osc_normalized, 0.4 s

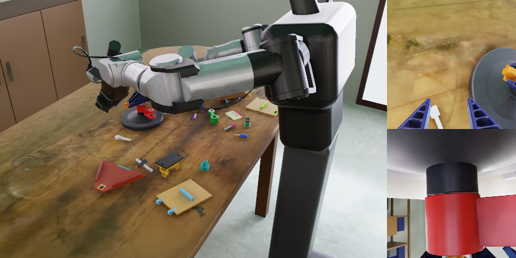R 610 49 81, 50 70 -51, -81 58 0, 24. L 602 165 126, 55 -37 -75, -25 -93 28, 37. Camera -241 1130 788, 40 -76 -51, -88 -47 0

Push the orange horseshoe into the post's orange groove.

[0.000, 0.000, 0.000, 0.000, 0.000, 0.000, 1.00, -0.152, -0.248, 0.150, -0.199, 0.208, 0.060, 0.29]
